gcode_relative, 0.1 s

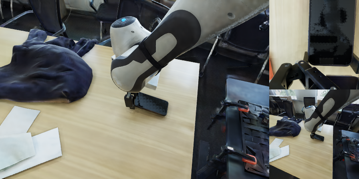R 572 -15 21, -9 -2 -100, -6 100 -2, 76. Camera 444 392 578, 20 -63 -75, -95 -30 0

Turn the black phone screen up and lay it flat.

G91 G1 X0.6 Y-1.1 Z-1.1 A0.1 B-1.0 C-0.4 S35.8
